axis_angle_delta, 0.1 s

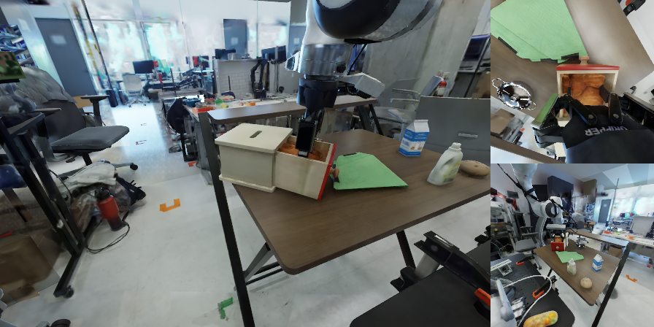R 591 186 74, 4 6 -100, -71 70 1, 70. Camera 244 441 268, 85 -27 -45, -32 -95 -4

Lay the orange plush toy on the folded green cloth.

position: 0.5 0.2 -0.8; rotation: 0.25 -0.96 -0.11 1.3; gripper: 7.0
